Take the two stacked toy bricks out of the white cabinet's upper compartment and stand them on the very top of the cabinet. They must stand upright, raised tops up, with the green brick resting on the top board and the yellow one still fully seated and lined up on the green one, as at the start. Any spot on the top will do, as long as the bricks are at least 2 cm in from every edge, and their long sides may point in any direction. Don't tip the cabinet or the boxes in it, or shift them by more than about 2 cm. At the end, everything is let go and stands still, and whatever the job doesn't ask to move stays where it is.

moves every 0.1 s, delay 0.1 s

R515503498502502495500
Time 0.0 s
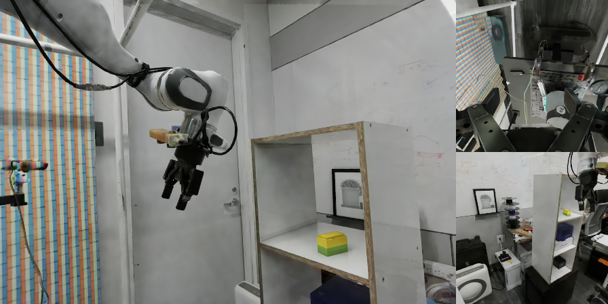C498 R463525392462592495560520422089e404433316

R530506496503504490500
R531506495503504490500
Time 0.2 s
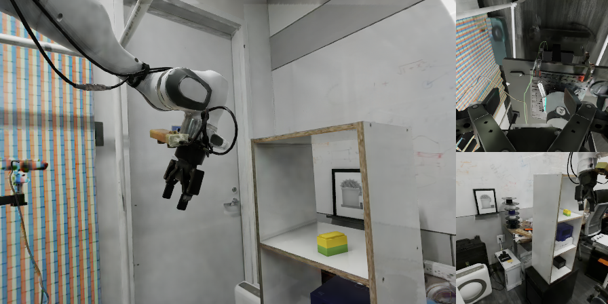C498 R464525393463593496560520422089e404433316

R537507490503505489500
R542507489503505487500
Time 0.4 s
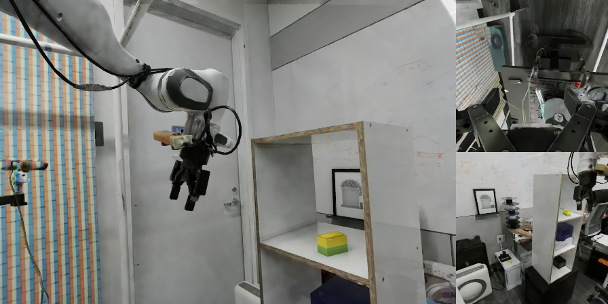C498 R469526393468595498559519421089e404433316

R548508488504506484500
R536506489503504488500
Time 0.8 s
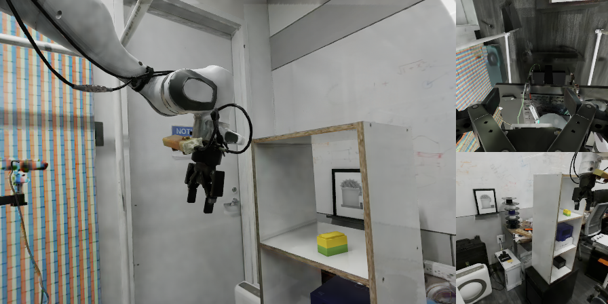C498 R481529392480598504556515419089e404433316

R546507487504505484500
R535506488503504487500
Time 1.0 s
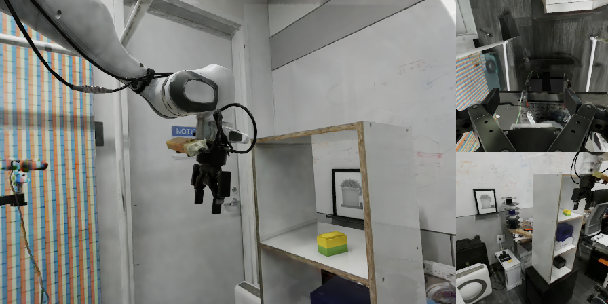C498 R487530392486599506556513418089e404433316

R535506488503504487500
R539507489503505486500
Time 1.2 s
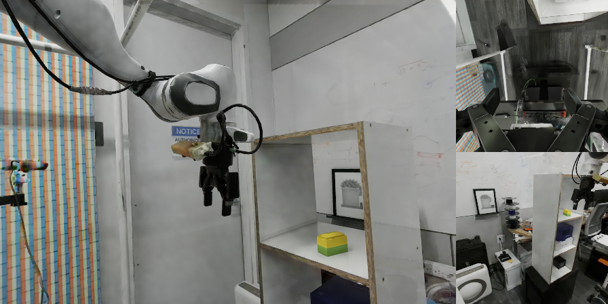C498 R493531391492599509554511417089e404433316

R546508488504506484500
R535506488502505488500
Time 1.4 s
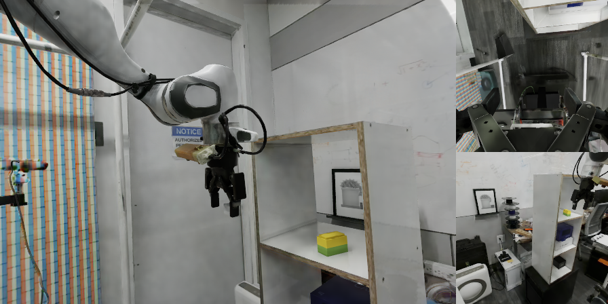C498 R498532391500599511553510416089e405433316

R537508489502505488500
R541508491503506487500
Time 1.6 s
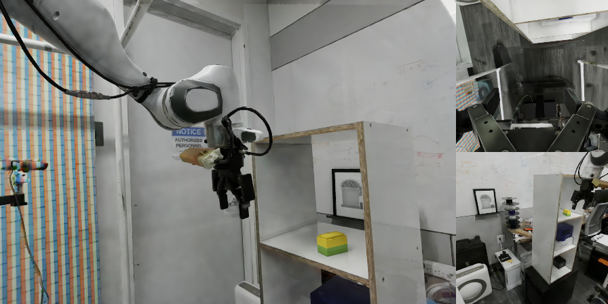C498 R504533389506599513552508415089e405433316

R548510491503507485500
R537509491502505489500
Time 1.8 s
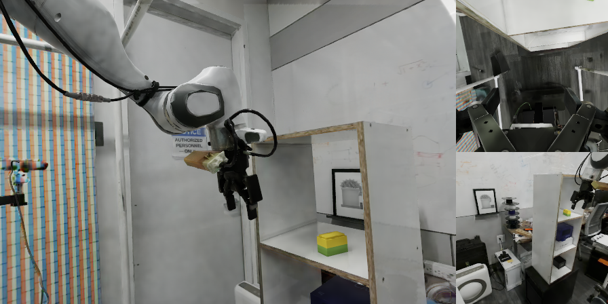C498 R510533389513598515551507414089e406433317

R538510491502505488500
R542509492503506487500
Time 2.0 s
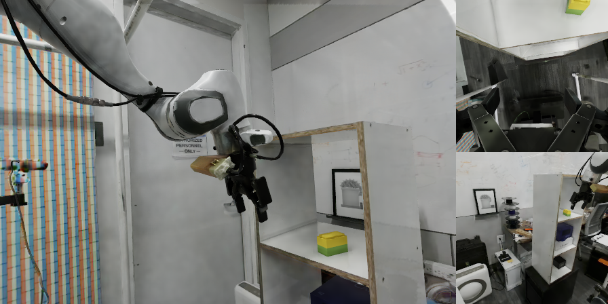C498 R515535388519597517549506413089e408433318

R548510492504507485500
R536509492502506488500
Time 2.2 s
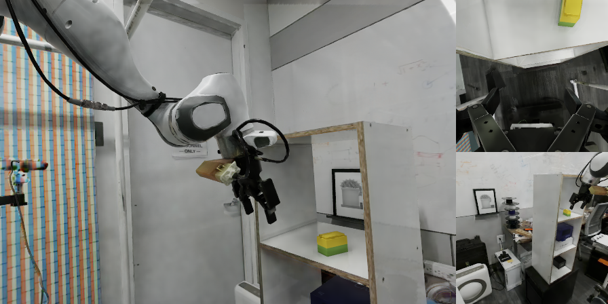C498 R521536388526595518547504412089e410433319

R537510493502506488500
R541510495503506487500
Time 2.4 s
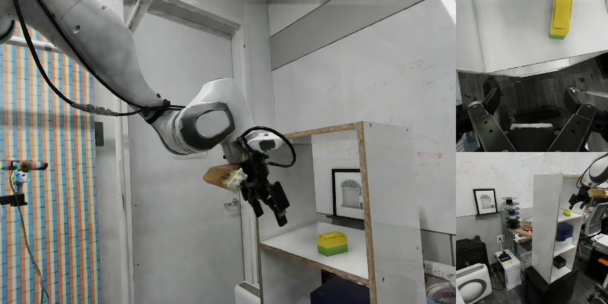C498 R527537388532593519545503411089e412433321

R545511495504506486500
R534510495502505490500
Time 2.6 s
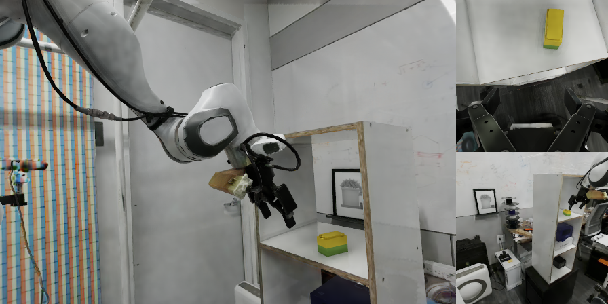C498 R533538387539590520543502410089e415433322

R531511497502504491500
R530508499502504491500
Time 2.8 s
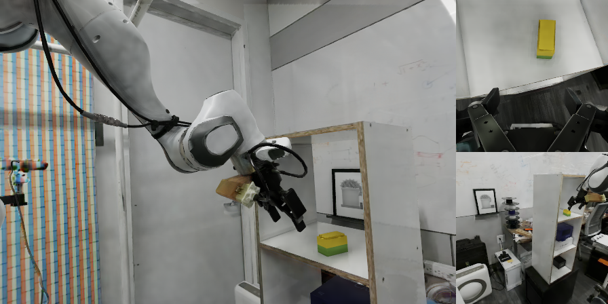C498 R538541387544588520541501409089e419434324

R530505501503504491500
R528505501503504492500
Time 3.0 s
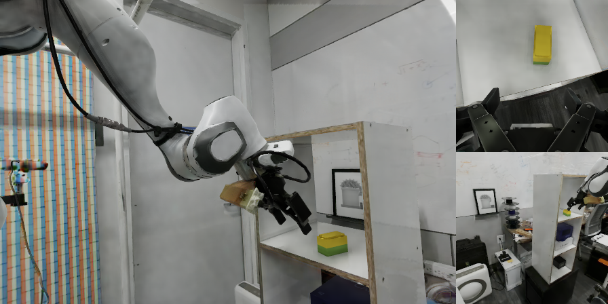C498 R541542387548585521539500408089e422434325

R522503501502503494500
R520503501501502496500
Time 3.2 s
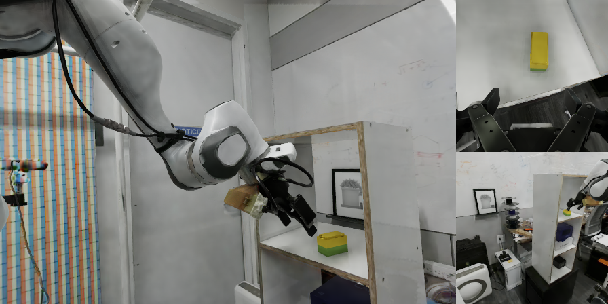C498 R544543387551583521538500407089e425435326

R518502501501501497500
R518501501
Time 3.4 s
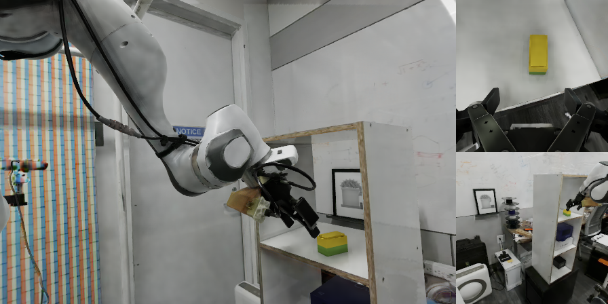C498 R546544387553582521537500407089e427436327

R517501501
R517502501
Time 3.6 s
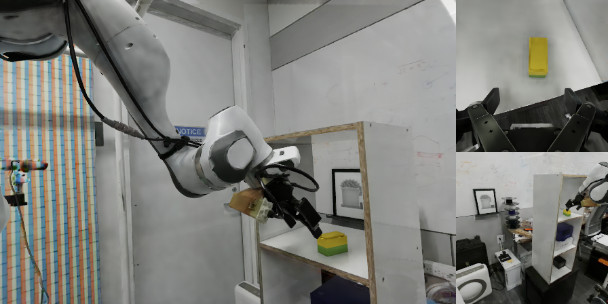C498 R547544388553582521537500407089e428436327

R517502500
R515501499
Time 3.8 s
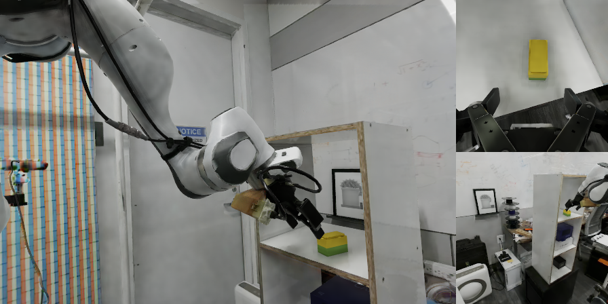C498 R548545388553582521537500407089e429437328

R513500499
R510499498
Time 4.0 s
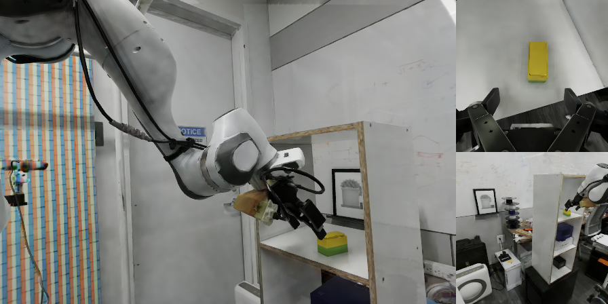C498 R550545389553582521537500407089e430437329

R508498498
R507498498
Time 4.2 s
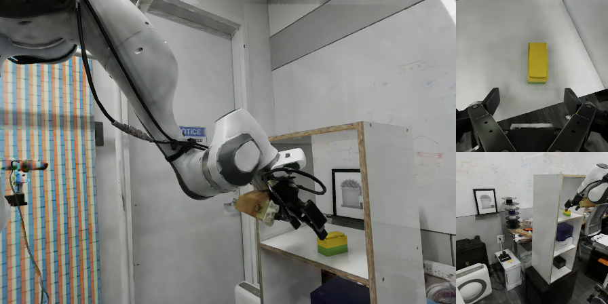C498 R550545389553582521537500407089e431437329

R507498498
R506498498
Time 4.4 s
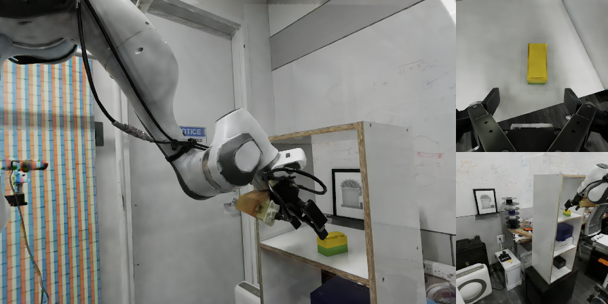C498 R551545389554582521537500407089e431437329

R504499499
R502500500
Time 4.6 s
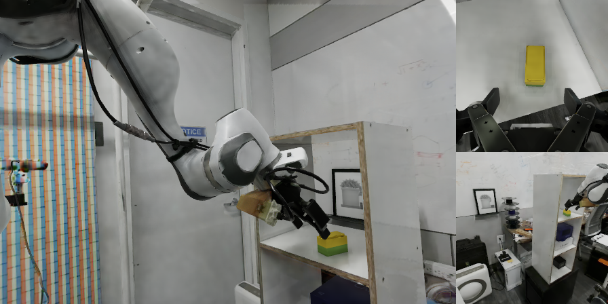C498 R552545388554581521537500407089e432437329

hold
hold
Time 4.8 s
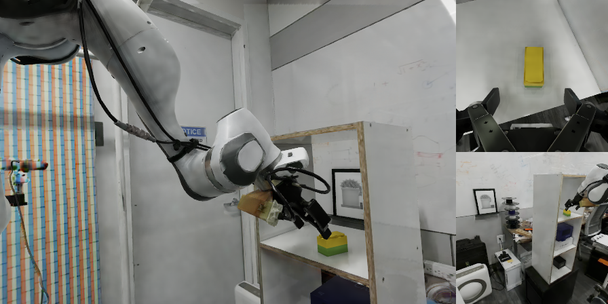C498 R552545388554581521537500407089e432437329

hold
hold
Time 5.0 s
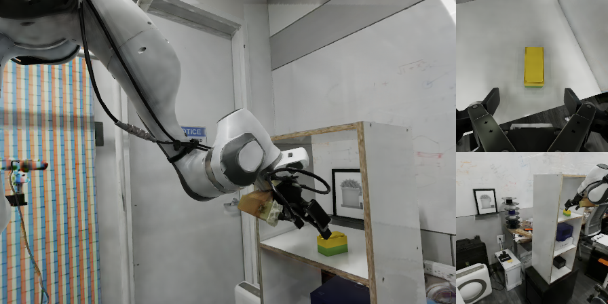C498 R552545388554581521537500407089e432437329

R511508504
R522516509
R530522512
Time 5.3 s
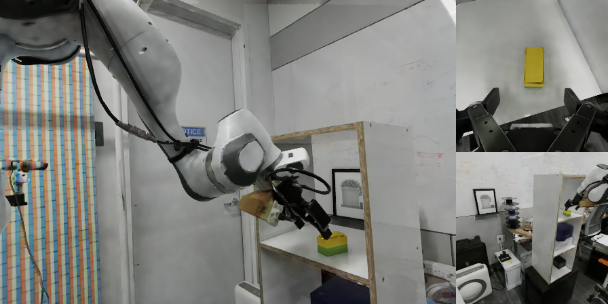C498 R553545388554581521537500407089e433438329

R534525513
R527520509
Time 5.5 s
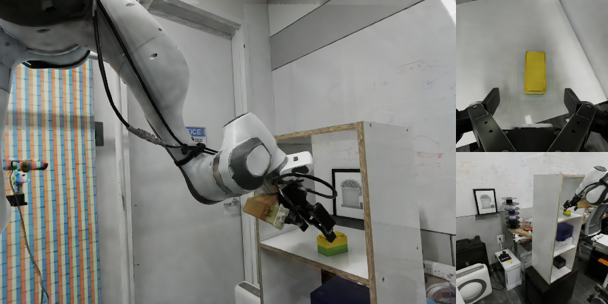C498 R556548390554581521537500407089e437440331

R523516507
R519512505
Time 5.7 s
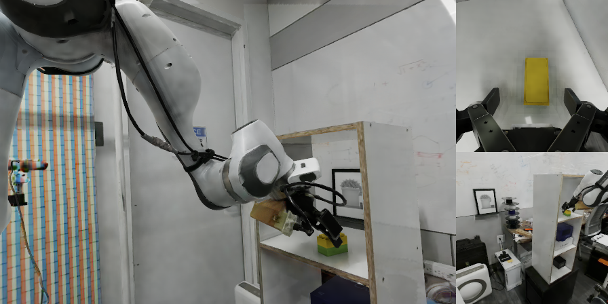C498 R560552392554581521537500407089e442442333

R515506503500500499484
R511503502500500499484
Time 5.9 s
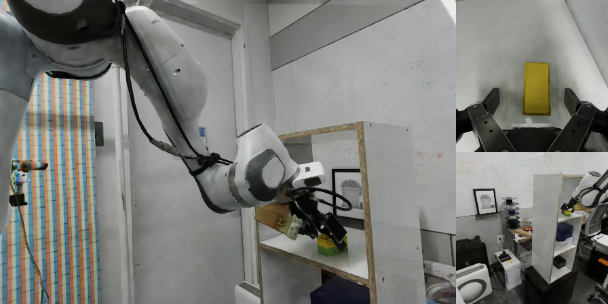C498 R562554393554581521537500407087e444444334

R508500501500500499473
R505499500500500500484
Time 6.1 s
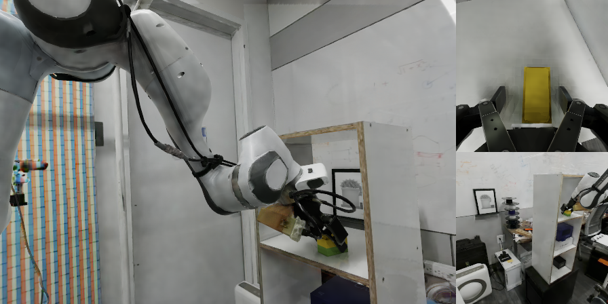C498 R564554393554581522537500407073e445445335

R503499499499500500471
R501499498499500500480
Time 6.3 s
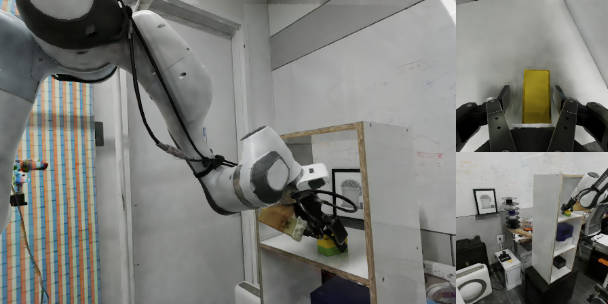C498 R565554393554581522537500407059e446445335

R499500499499500500460
R498500498499500500460
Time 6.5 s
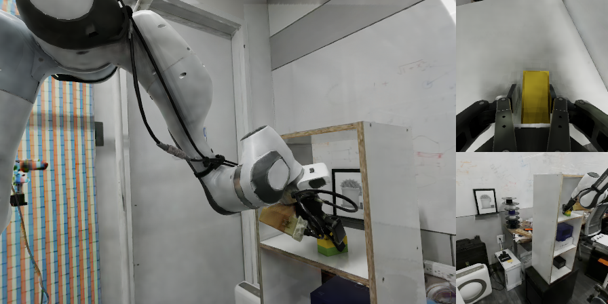C498 R565554393555581522537500407044e446445335

R498500498499500500460
R497500499499500500467
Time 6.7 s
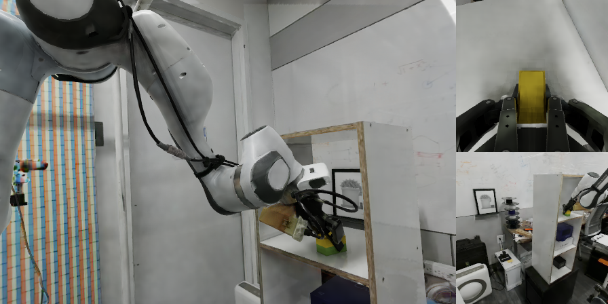C498 R565554393555581522537500407033e446445335

R497495500499500500468
R497490500499500500468
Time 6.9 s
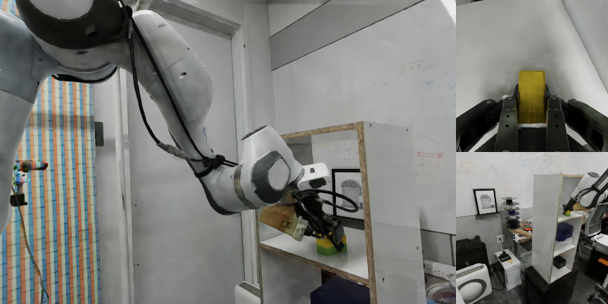C498 R565554393555581522537500407032e446445335

R497484500500500500468
R497479499
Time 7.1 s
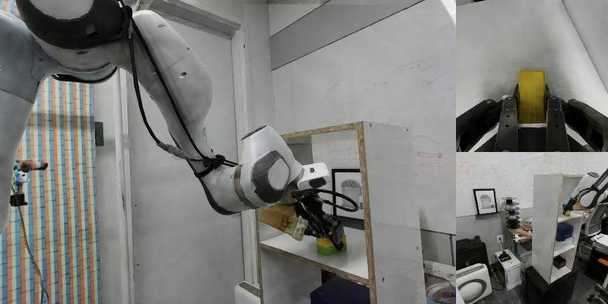C498 R565554393555581522537500407032e446445335

R495481498
R494486497
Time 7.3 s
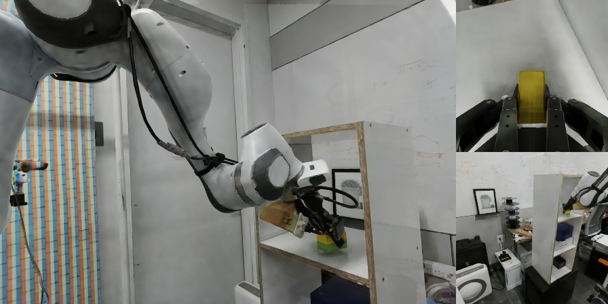C498 R566551394556580522537500407032e445444335

R494491496
R493495496
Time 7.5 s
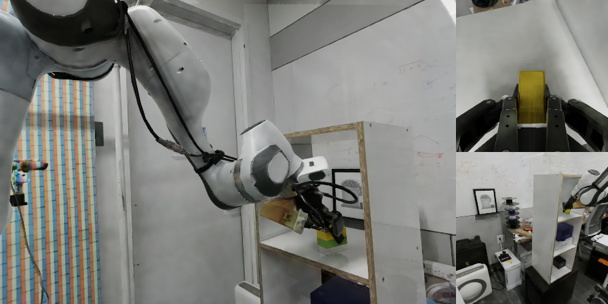C498 R566550394556580522537500407032e445444334

R493496496
R493496496
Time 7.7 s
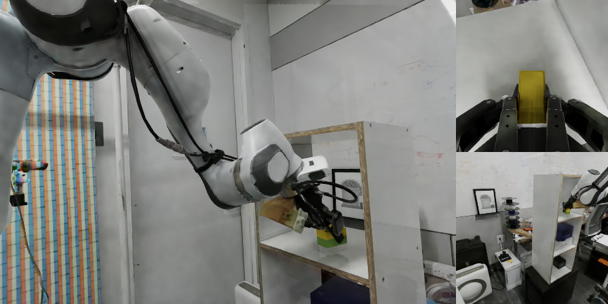C498 R566550394556580522537500407032e444444334

R494496496
R494497497
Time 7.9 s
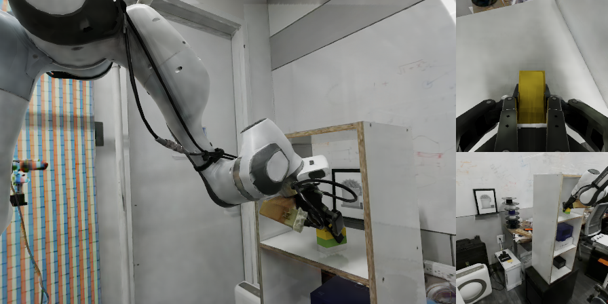C498 R566549394555580522536500407032e444444334

R495498497
R496500498
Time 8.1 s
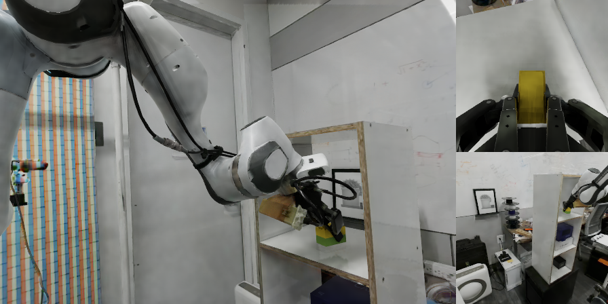C498 R565548393555581522537500407032e443443333

R498501499
hold
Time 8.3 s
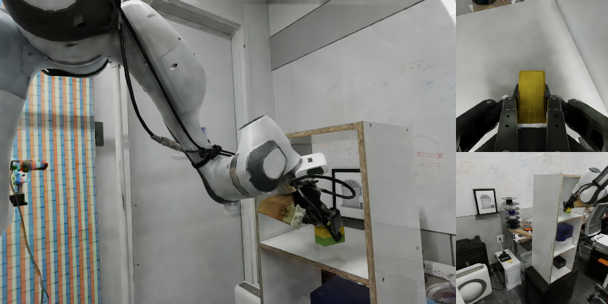C498 R564548393555581521537500407032e443443333

hold
R502500501
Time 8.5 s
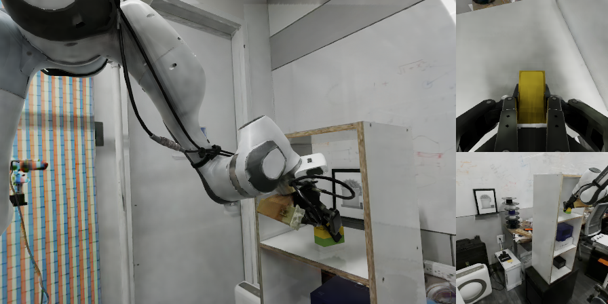C498 R564549393554581521537500407032e442442333

R502500501
R502500501
R502500501
R502500501
R502500501
R502500501
R490498492
R478496483
R476496481
R468492476
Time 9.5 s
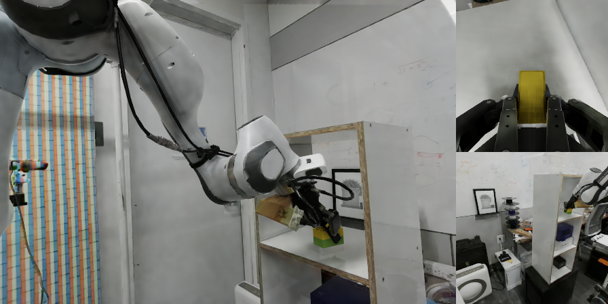C498 R562549391554581521536500407032e441442332

R463489473
R457487470
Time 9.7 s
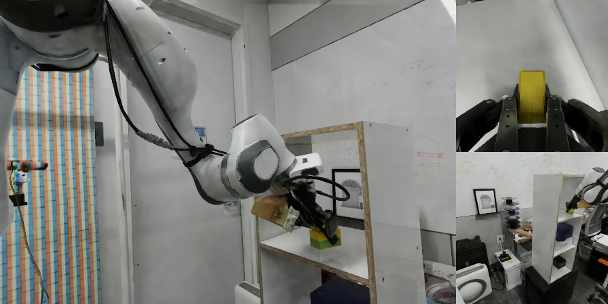C498 R559548388554581521536500407032e438440331

R464489476
R463485476
